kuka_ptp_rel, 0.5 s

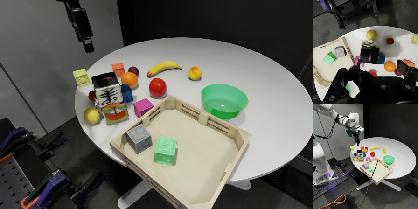R joints -6 -13 8 -145 1 132 22, 440 16 265, 1 -1 -100, 35 94 0, 88. Camera 210 -436 461, 56 50 -66, 64 -77 -2

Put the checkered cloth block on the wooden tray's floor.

PTP_REL {A1 -1.18, A2 4.82, A3 -0.76, A4 -0.17, A5 -0.36, A6 4.07, A7 1.48}
